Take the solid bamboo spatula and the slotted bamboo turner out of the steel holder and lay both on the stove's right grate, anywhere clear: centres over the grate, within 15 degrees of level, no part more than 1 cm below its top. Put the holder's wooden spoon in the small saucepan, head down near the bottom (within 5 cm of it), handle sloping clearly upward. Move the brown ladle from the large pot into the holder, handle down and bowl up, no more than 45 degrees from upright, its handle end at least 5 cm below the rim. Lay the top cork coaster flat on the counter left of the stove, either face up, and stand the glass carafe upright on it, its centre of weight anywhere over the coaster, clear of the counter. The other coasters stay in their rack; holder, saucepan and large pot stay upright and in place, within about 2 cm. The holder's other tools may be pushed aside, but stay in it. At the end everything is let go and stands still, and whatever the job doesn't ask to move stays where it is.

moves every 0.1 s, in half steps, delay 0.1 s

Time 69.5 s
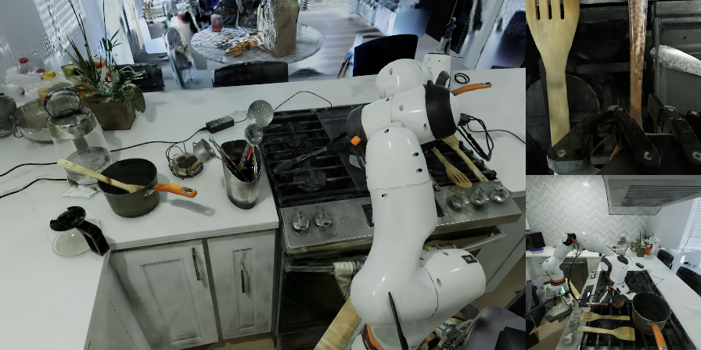C540 R635683487502597477400500491031e571592403

R503498503499498501469
R501498501499498501478
R501476499500500500480
R500452492500500500480
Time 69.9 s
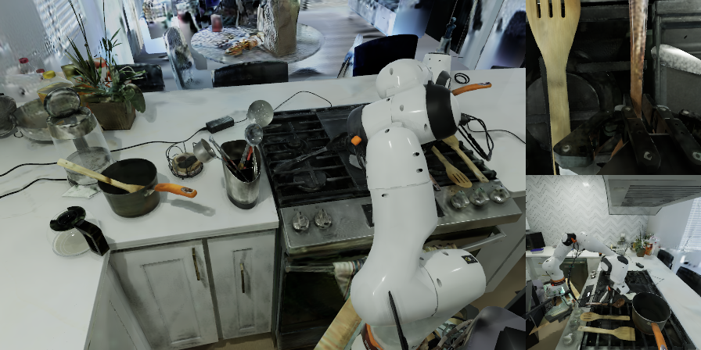C540 R635683488502597477401500490020e571591403

R480424484500500500480
R461402474501500501490
R431384465507500501490
R407378456511502503490
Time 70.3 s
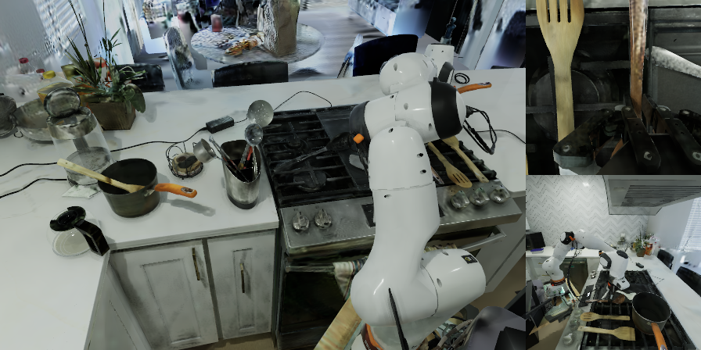C540 R633671488503598480401501487020e570586397

R377386446517506502490
R359396440521508504490
R340414439531508505490
R326428439537508505490
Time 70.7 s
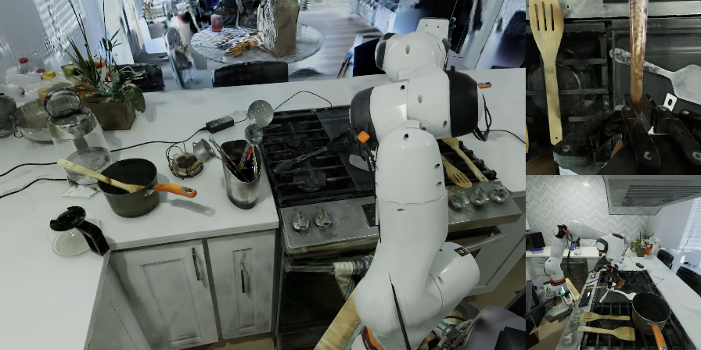C540 R616652485506599491401505488020e569573380

R315440437543508507490
R307446435544506512490
R305446435547504514490
R310442435547504514490
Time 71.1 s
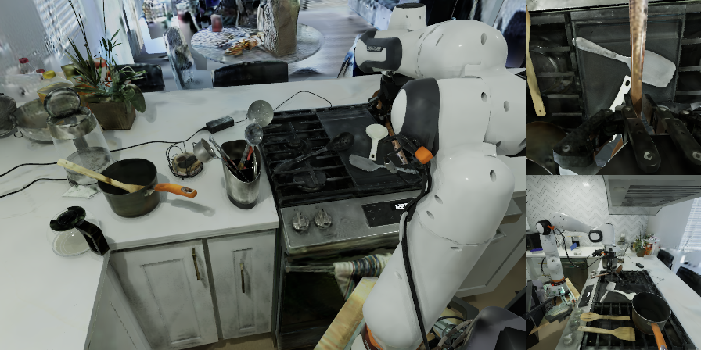C540 R591640481509599512401510492020e579563354

R317444434547502512490
R324450435546502510490
R333458437544500512490
R341464437544500512490
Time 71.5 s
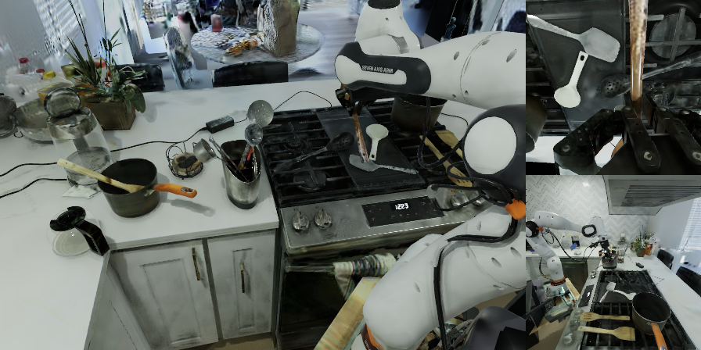C540 R561626474505593537401508492020e591563335

R349468439543498513490
R351472436541496512490
R354474436541492515490
R354476436541490515490
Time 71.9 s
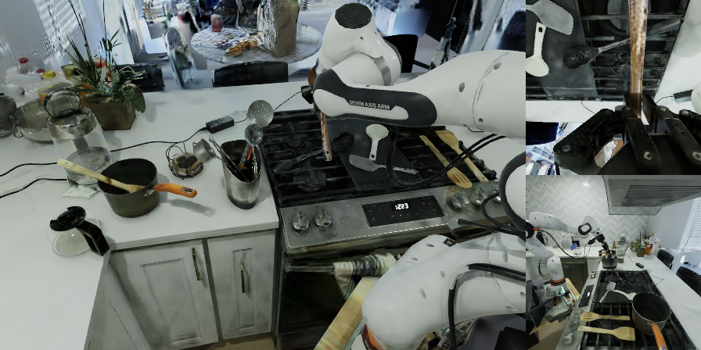C540 R534616466498581559401505489020e594565324

R357476435541488515490
R360478435540486516490
R367484442537488516490
R374490449533488515490
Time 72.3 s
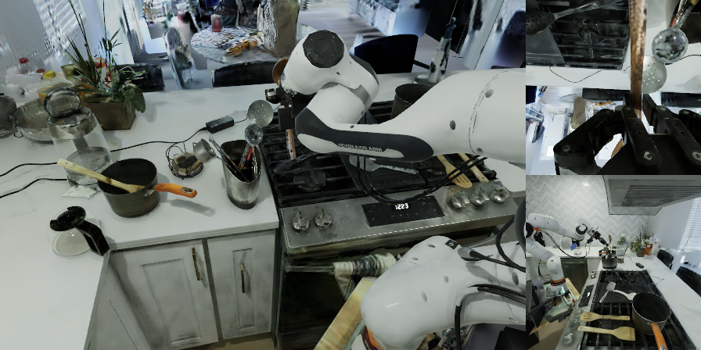C540 R509608456486563576402503480020e592566316

R387506462524494512490
R396520473514498511490
R406536488504502507490
R409546499499502507490
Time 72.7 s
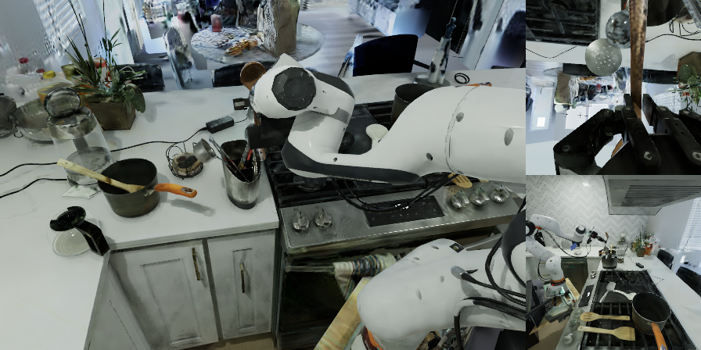C540 R490608447480552583403503475020e586566313

R438536513497504506490
R465524522494504506490
R488514527494504506490
R501508525496506504490
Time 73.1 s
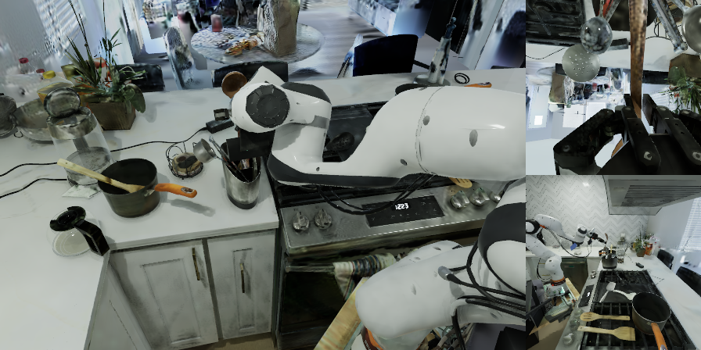C540 R482611446479552583403503474020e580564315

R503508523496506504490
R505510521496506504490
R503510517496504504490
R502508513
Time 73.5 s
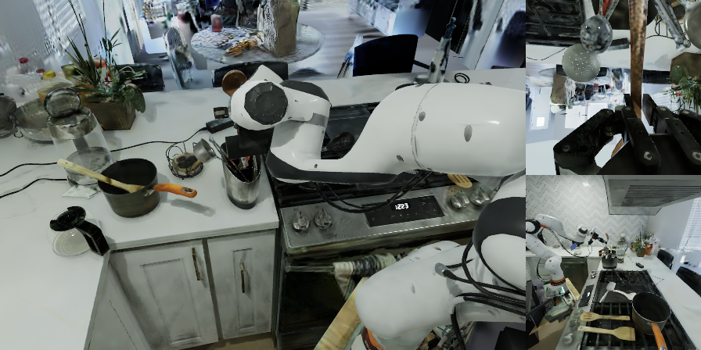C540 R483611448480552583403501476020e579564316

R502506507
hold
hold
R498498496
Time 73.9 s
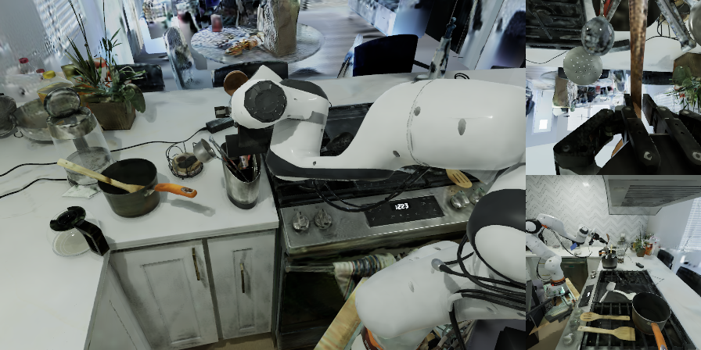C540 R483612449480553582403500477020e579563317

R498498496
R498498496
hold
hold
hold
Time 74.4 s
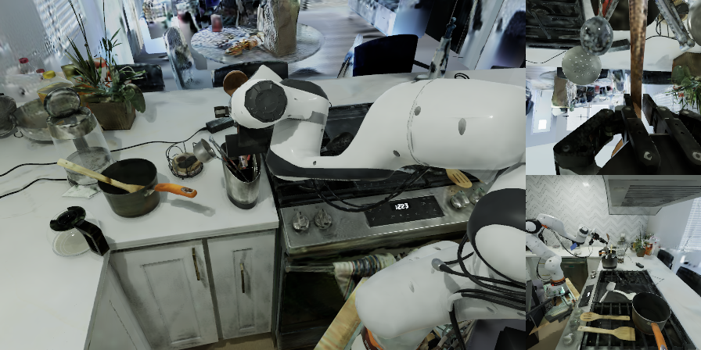C540 R482612449480553582403500476020e579563318

hold
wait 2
R504526498
R504552498501502501490
R504580498
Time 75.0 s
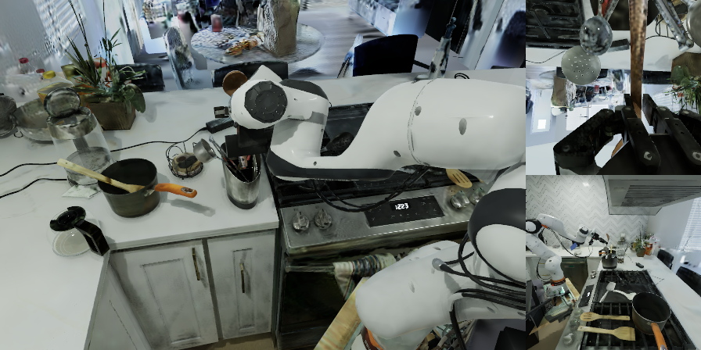C540 R482613449479552583403500476020e578563318

R504602501
R504606501
R503602503
R500588503
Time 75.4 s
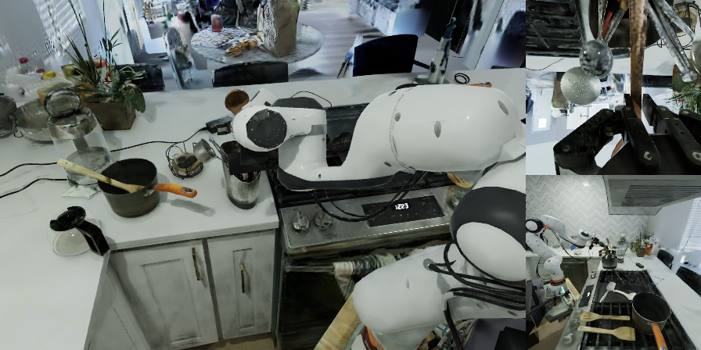C540 R483627449480552583403500476020e574563319

R500576503
R499566501
R500560503
R500554503
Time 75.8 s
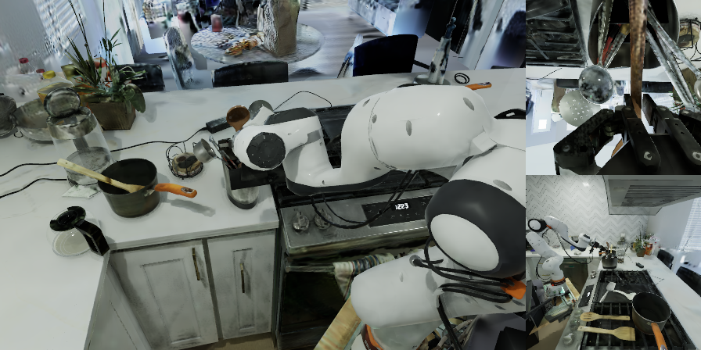C540 R483637449480552583403500476020e569562321

R500548503
R499534501
R499520501
R499510501
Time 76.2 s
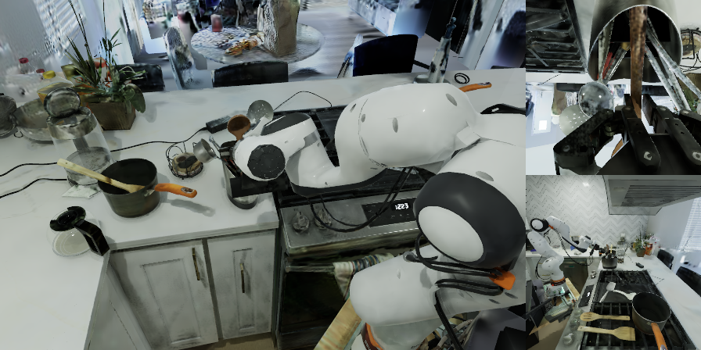C540 R483643449480552583403500477020e567562323

R499506501
R499504501
R499504501
R500504503
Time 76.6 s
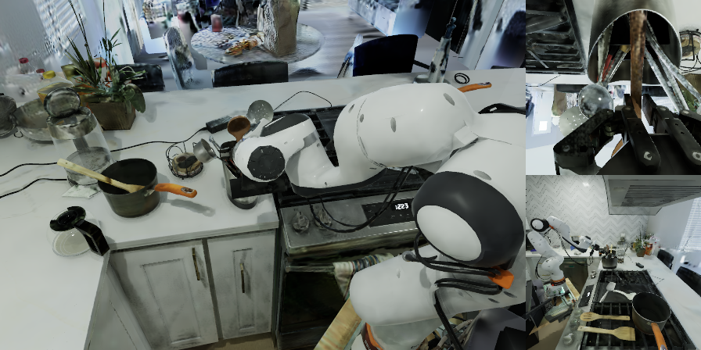C540 R483643449480552583403499477020e566562323

R500502503
R497500503
R497498503
R496498502
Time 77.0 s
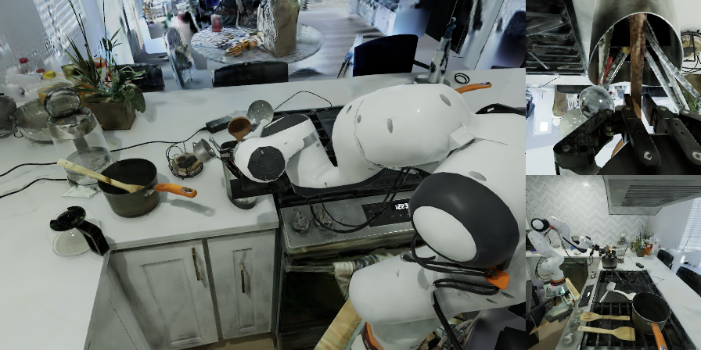C540 R483644449480552583403499477020e566562323

hold
hold
hold
R500500500500500500520
